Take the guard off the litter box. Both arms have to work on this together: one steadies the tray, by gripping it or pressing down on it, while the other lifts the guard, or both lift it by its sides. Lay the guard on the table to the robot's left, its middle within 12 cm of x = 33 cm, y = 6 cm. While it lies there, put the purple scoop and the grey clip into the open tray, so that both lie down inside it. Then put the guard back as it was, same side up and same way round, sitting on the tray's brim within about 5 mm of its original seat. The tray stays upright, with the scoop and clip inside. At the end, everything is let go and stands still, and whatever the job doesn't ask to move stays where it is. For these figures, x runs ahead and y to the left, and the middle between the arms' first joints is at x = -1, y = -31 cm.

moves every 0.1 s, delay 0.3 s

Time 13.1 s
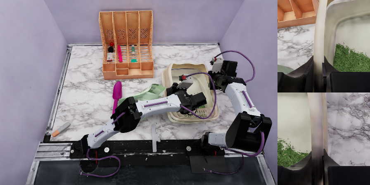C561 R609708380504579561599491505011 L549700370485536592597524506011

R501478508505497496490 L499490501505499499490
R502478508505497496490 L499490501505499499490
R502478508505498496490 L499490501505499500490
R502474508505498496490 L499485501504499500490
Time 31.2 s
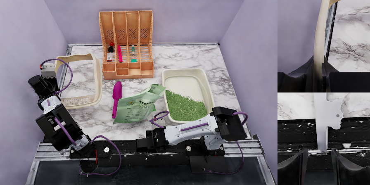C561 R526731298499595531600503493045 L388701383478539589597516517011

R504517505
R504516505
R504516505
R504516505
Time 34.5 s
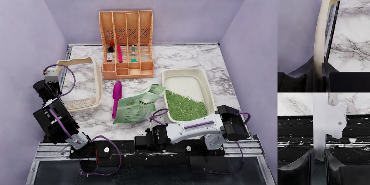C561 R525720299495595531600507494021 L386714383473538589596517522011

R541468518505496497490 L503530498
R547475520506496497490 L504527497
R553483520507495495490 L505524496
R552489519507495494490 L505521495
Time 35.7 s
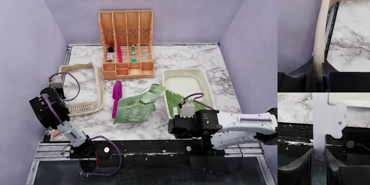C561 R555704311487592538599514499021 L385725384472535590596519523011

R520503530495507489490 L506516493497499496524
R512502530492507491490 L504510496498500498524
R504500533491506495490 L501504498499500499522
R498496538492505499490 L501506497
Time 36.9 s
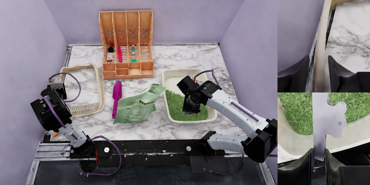C561 R571708341511596526595498469021 L388721382472534590596517523034

R513495541504502504490 L512483485494500497500
R515499541505502503490 L519484488494501496500
R516502541505501503490 L526489491493502494500
R517503540505502503490 L528493493492502492500
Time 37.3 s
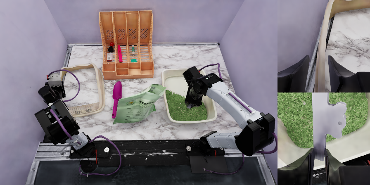C561 R577709351513596524592498461021 L390711379472533590596517523034

R513513535505501503490 L533498494491502491500
R508521530506499503490 L537503494490502490500
R503523524506498503490 L535506495490502490500
R501532515503498502490 L536508493490502490500
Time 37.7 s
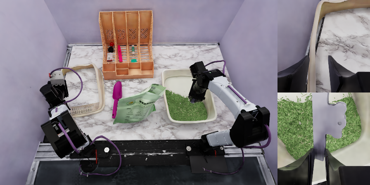C561 R584714361513596524590499456021 L401708377478538590598513518034

R499535511502498502490 L536510491489502490500
R498531510503498502490 L533508491490502491500
R498526509503498502490 L536508490490503492500
R498520510504499502490 L536508487489502492500
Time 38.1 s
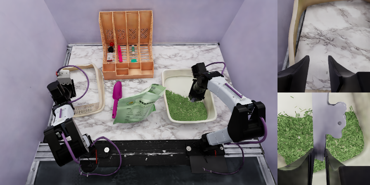C561 R585724363513596525590499456021 L413711377487547587599505512034

R498515510504499502490 L533507487490502493500
R498514508503499502490 L535506485489502492500
R498512507503499502490 L536506483489502492500
R499510506 L533505484489501493500
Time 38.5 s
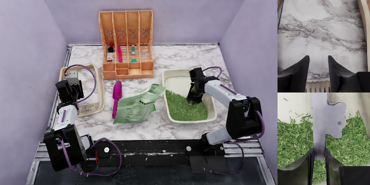C561 R585730363512596526590500457021 L425713375496555584600498506034

R499507505 L535501483490502493500
R499503505 L535499482489501493500
R499501505 L530497484490501493500
R499501504 L532494483490502493505
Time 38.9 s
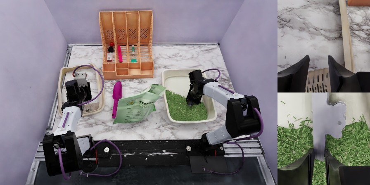C561 R585733364512595527590501456021 L436716371504561579600491502034

R499501503 L533494481490502493505
R499501502 L531493481491502494500
R499501502500499501516 L533490479491503494500
R499500502500499501516 L532489478490502493500
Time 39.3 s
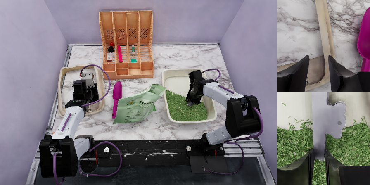C561 R585733365512595528590502457021 L449715367513568572599483498038

R499500501500499500515 L527489480491502494500
L531491477490503494500
L531494475489503494500
L527495477490502495500
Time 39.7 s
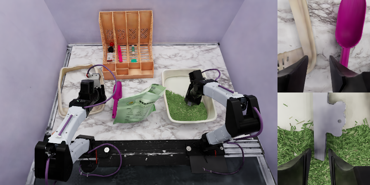C561 R584734365511595528590503457035 L459713363522571567597477493038

R501488500 L521503482491501496500
R501477501 L515511487493500498500
R506463502501498499500 L509515492494499499500
R510450506503496499500 L505518494495500501500
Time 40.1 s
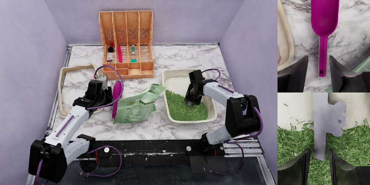C561 R584734365511595528591503458035 L469713357530574560595470490038

R511451504504495499500 L499515497497499501500
R517453503505492499500 L497508499
R521457502505490498500 L497503500
R520464501504491498500 L497501500
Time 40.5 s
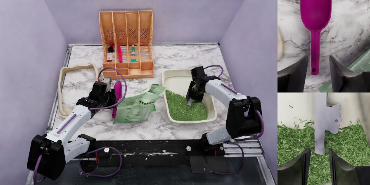C561 R587723368511594532592503460035 L472718355531577556594468492038

R523462505506489496500 L497501498
R524461507507487495500 L496502498
R521467506506488496500 L496502497
R524464507508488495500 L496502497
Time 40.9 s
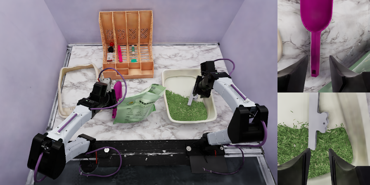C561 R594714369510593536594502467035 L473718356531576557594467492038

R524461507509487494500 L497502497
R521465506508488495500 L497502497
R522459507509488494500 L498502497
R522457507510487494500 L498502497
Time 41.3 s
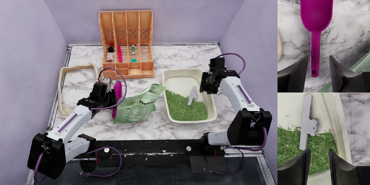C561 R603707371511590542597500475035 L472718356531576557594468492038

R518461505508488495500 L499501498
R519457504509488495506
R518454503510487494506
R514459502509488495500
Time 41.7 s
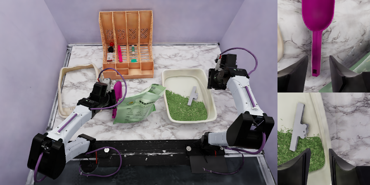C561 R611699373512587548598496483036 L472718355530577556595468493038

R513458502509489495500
R510460501509489496500
R509462501508490496500
R506468500507492497500
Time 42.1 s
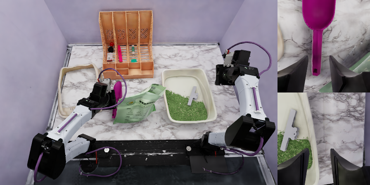C561 R617690375512583555599492491041 L472718355530577556595468493038

R503472500506492497500
R502474500506493498500
R503475500506494498500
R503476501506495498500
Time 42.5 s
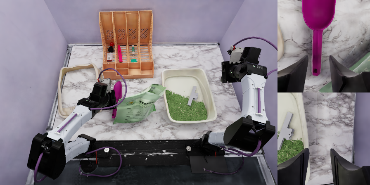C561 R620684375511580558599489496041 L472718355530577556595469493038

R500479501505496498500
R500480501505496498500
R500480501505496499500
R502480501506496499500
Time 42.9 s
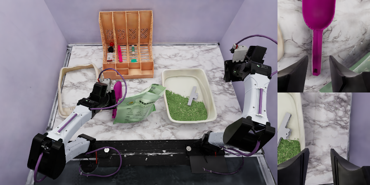C561 R623681375511579561599487500041 L472718355530577556595469493038

R501481502505497499500
R499483502505497499500
R497485502504497500500
R497487502504498500500
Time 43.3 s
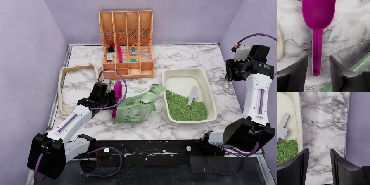C561 R624679375510578562599486501041 L472718355530577556595469493038

R497487501504498500500
R497487501504499500500
R497488501503499500500
R498491500
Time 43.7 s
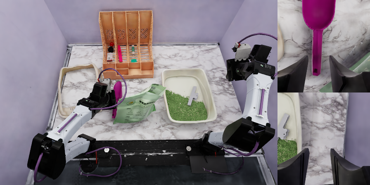C561 R624678375510577563599485503041 L472718355530577556595469493038

R498495499
R498498499
R499499498
hold
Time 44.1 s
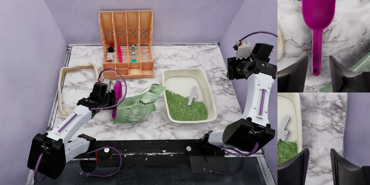C561 R624676376509575565599485503041 L472718355530577556595469493038

hold
hold
hold
hold
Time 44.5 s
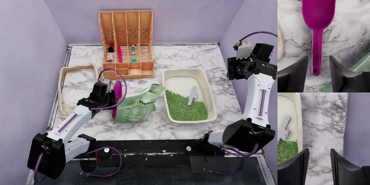C561 R623675376509575565599485503041 L472718355530577556595469493038

L502508501
L503516501500499500500
L504523502
L504526501
L503523503
L503516505501497499500
L503513505502497499500
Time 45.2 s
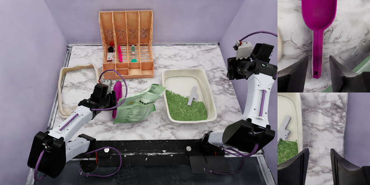C561 R623675376509575565599485503041 L472723355529578555595470492038

L503512504501497499500
L503513503500497499500
L502511502500497499500
L501511501
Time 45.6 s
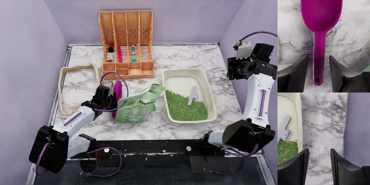C561 R623675376509575565599485503041 L473727356529577556595470492038

L501511501
L501510500
L501509500
L501506499
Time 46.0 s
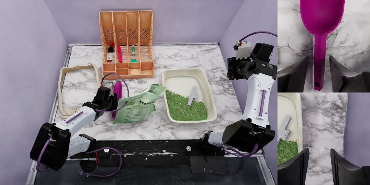C561 R623675376509575565599485503041 L473729356529577557595470492038

L501505499
L500506498
L500506498
L500506498
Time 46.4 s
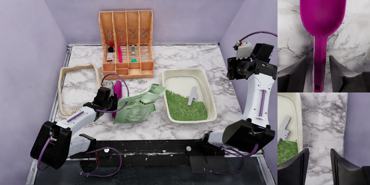C561 R623675376509575565599485503041 L473730357529576558595470492038

L500504499499499499462
L500501500499500499462
L500500500500500499474
L500500499499500500479
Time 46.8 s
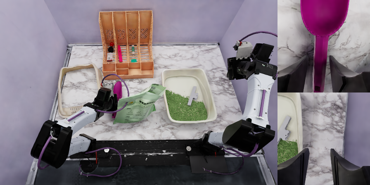C561 R623675376509575565599485503041 L473731356528577557595469494024

L501500499499500500479
L500500499499500500479
hold
hold
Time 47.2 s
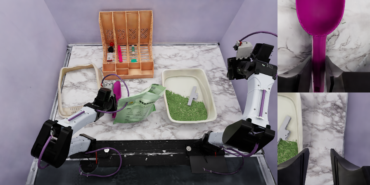C561 R623675376509575565599485503041 L473731357529577557595469494021

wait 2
L499489501
L499478503
L497461505
L497445509
L498434513505500499490
L499432514506500498490
L503434512508501498490
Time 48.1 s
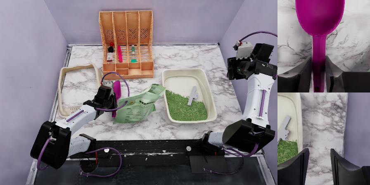C561 R623675376509575565599485503041 L473724358528578557595469496021

L505435513510500497490
L508433513513499495490
L510430513516498494490
L511427511518497492490
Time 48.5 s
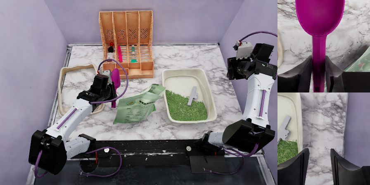C561 R623675376509575565599485503041 L475704364529572563594467494021

L512424510519496491490
L511422508519496490490
L510421507520495489490
L511421503519495488490
